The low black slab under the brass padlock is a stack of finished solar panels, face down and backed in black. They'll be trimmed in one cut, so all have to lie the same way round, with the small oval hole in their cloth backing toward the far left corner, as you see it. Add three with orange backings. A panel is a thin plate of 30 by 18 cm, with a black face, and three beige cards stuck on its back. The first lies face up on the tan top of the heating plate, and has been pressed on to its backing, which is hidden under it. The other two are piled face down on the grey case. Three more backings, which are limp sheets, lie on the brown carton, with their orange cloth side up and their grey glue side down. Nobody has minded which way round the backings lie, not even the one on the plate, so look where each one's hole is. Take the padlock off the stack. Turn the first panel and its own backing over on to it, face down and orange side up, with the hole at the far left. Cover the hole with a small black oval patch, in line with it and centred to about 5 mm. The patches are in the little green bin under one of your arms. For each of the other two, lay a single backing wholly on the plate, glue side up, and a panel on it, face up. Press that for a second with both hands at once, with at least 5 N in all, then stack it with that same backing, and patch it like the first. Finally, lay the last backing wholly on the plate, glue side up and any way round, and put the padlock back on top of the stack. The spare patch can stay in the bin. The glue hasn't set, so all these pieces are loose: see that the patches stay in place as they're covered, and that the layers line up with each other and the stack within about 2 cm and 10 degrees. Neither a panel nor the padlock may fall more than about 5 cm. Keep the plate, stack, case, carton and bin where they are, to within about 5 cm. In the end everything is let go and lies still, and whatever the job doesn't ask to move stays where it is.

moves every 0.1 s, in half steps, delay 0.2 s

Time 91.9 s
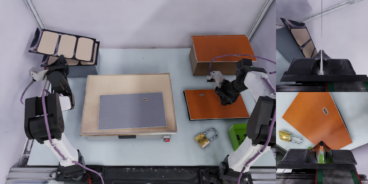C557 R595716370471594518556502583012 L404678414457490590529405504002

R458488547500440500490 L498510500
R472484529500456500490 L498510500
R474486525500460500490 L498510500
R476486516498462500490 L500510500
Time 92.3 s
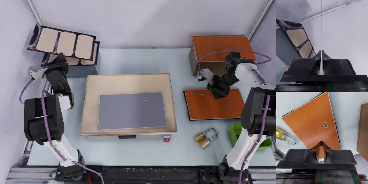C557 R588717379468594510532500595012 L404675414458488590530405502002

R475484523500462500490 L500510500
R482486517500470500490 L500510500
R484486509498474502490 L498510500
R489484506498476502490 L500510500
